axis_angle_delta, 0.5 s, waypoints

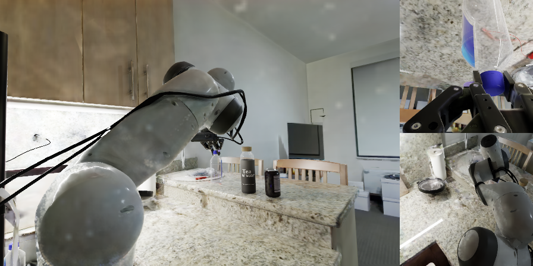R 749 384 481, 54 14 -83, -24 97 1, 30. Camera -89 -318 567, 71 70 3, 70 -71 -4

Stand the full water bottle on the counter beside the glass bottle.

position: 1.9 -5.3 0.0; rotation: -0.10 -0.09 -0.99 10.2; gripper: 0.0
